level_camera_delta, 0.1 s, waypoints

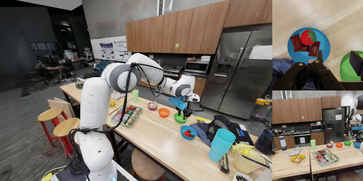R 335 532 572, 3 100 -2, -37 3 93, 49. Camera 701, -2 44 90, 100 5 0

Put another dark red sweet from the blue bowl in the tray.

R537499482501503504501
